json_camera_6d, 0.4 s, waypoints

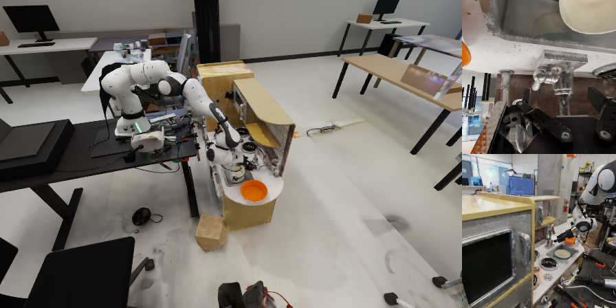R 132 57 1319, 69 16 70, -51 -57 64, 87. Camera 999, 0 -74 -67
{"arm": {"position": [0.132, 0.057, 1.319], "rotation": [-0.505, 0.803, 0.316, -0.512, -0.573, 0.640], "gripper": 0.087}}

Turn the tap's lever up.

{"arm": {"position": [0.153, 0.059, 1.335], "rotation": [-0.506, 0.802, 0.318, -0.508, -0.575, 0.641], "gripper": 0.088}}
